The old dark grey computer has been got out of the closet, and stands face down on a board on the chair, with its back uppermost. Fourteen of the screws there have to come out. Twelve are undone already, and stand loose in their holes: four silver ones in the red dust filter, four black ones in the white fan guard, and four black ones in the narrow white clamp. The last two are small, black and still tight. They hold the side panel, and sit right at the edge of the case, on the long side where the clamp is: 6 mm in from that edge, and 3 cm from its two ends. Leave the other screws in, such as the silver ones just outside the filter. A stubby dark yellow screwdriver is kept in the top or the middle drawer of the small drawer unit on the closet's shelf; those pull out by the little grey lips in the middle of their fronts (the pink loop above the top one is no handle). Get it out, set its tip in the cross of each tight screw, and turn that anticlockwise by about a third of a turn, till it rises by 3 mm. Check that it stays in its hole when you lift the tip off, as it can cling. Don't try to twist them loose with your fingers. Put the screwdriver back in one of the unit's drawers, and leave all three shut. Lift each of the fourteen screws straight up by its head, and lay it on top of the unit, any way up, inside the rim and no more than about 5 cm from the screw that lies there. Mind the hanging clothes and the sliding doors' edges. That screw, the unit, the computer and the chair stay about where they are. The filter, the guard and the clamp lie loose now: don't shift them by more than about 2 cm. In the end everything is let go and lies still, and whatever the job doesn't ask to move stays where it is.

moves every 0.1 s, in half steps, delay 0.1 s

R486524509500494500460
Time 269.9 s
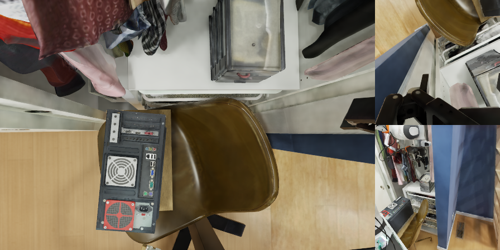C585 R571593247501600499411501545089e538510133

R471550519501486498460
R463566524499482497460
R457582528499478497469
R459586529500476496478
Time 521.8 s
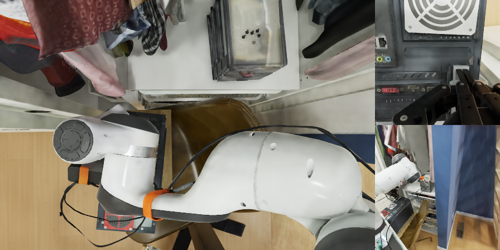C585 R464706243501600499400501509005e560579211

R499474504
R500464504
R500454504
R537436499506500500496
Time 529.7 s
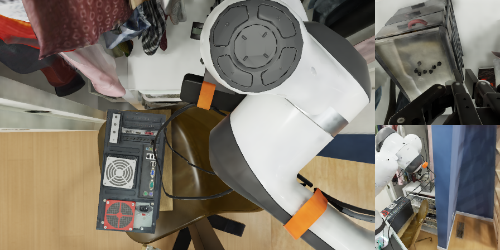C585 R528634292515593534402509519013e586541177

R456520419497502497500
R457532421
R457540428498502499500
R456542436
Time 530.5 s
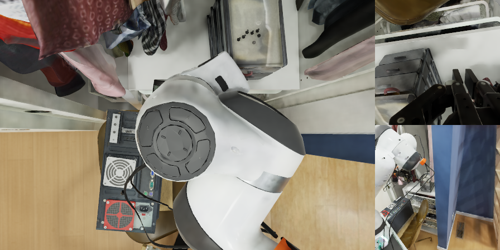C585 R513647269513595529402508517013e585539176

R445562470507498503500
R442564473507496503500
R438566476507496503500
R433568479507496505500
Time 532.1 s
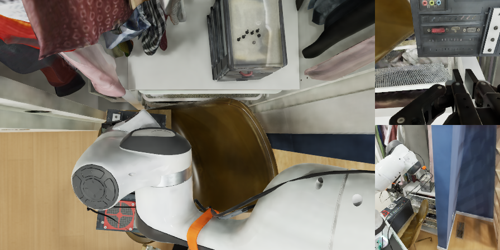C585 R479686255505596528401502510013e569559202

R411572526
R422564526
R434556522
R448548519
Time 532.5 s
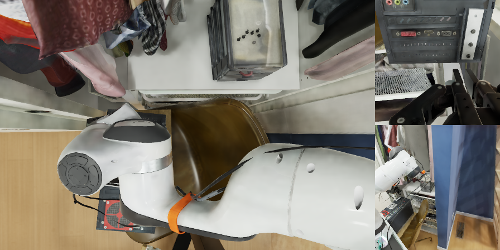C585 R469693258502596528400499509013e564568207

R465548514
R478546513
R486548509
R488546508
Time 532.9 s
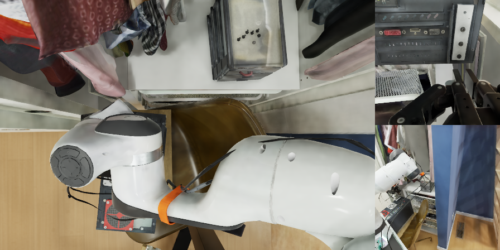C585 R467696260502596528400499509013e562571209

R486546503
R483546500
R479544498
R480540497
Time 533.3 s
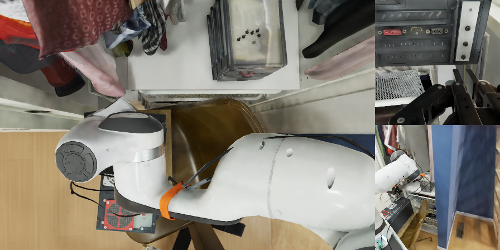C585 R468698261502596528400499510013e562573210

R480534497
R480530497
R480528497
R480528497
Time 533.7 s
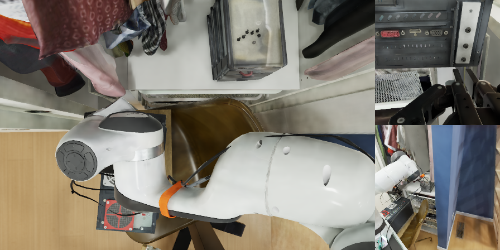C585 R467700261502596528400499509013e561575210

R482526495
R489518496
R496510499
hold
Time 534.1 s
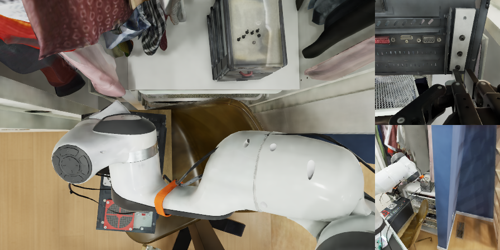C585 R464703260502596529400500509013e559577211

R506496502
R506494502
R504494500
R505494498
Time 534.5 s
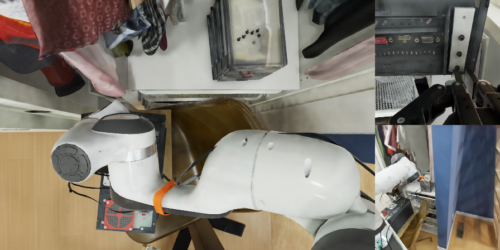C585 R465703261503596529400500509013e559578211

R505494498
R505494498
R503494497
R503494497
R501494496
R501494496
R500494496
R501496496
R501496496
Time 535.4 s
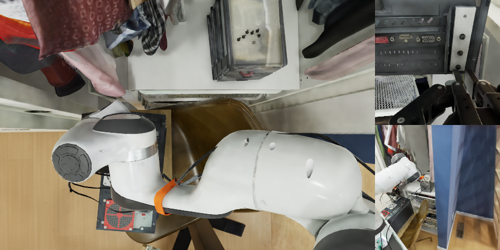C585 R465703261503596529400500509013e559578211

hold
hold
hold
hold
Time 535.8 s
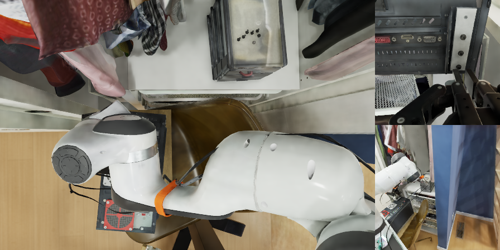C585 R465703261503596529400500509013e559577211

hold
R501502498
R501504496
R501506496
R501506498
R501508498
R500510500
R500512500
R500512500
R500514500
R500516500
R500518500
R500520500
R500518500
R497518501
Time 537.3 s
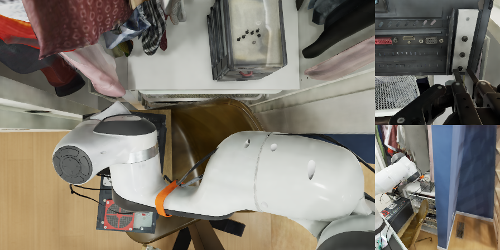C585 R466703260503596529400501509013e559577211

R496516500
R496516500
R496516500
R496514500
R493512502
R490508503
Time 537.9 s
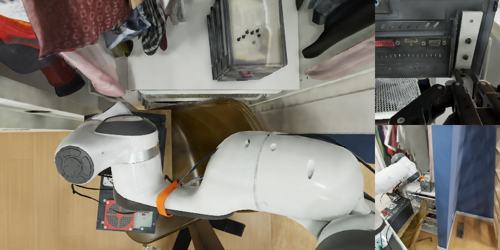C585 R466704260503596529400501509013e559578211

R492508503
R493508502
R495506502
R495506502
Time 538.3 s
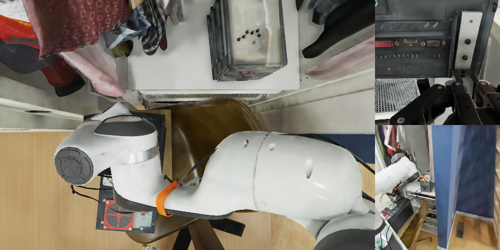C585 R465704260503595530400501509013e559578211

R495506502
R497506503
R497506501
R497506501
R497506501
R503496499
R505484498
R501488498
R497490501
R497490501
R497490501
R497490501
R497490501
R498490499
R498490499
R498492499
R501494498
R503496499
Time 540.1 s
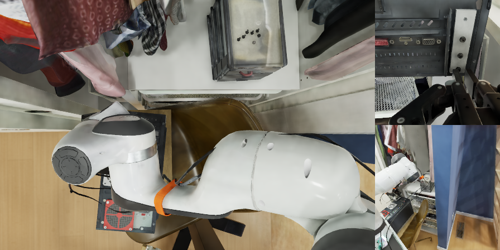C585 R464704261503595530400500509013e559578211

R504496500
R504496500
R504496500
R504496500
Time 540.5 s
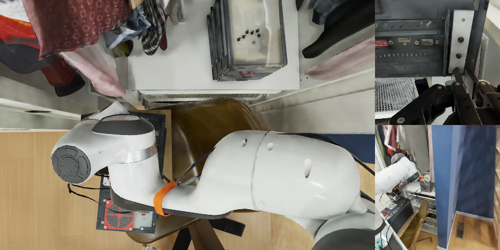C585 R464703260503596529400500510013e559578211

R504498500
R504498500
R503498499
hold
hold
